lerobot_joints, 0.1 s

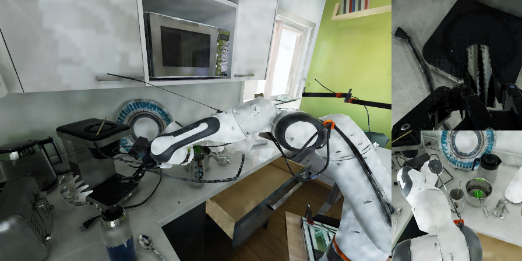R joints -4 36 13 -88 32 159 129, 837 117 95, 57 36 -74, 48 -87 -5, 32. Camera 321 528 565, 41 -84 -36, -90 -44 1
{"j1.pos": -3.8, "j2.pos": 36.2, "j3.pos": 12.9, "j4.pos": -87.8, "j5.pos": 32.1, "j6.pos": 159.2, "j7.pos": 128.7, "grip.pos": 37}

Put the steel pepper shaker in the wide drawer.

{"j1.pos": -4.2, "j2.pos": 36.0, "j3.pos": 13.2, "j4.pos": -88.0, "j5.pos": 32.4, "j6.pos": 158.7, "j7.pos": 128.0, "grip.pos": 0}
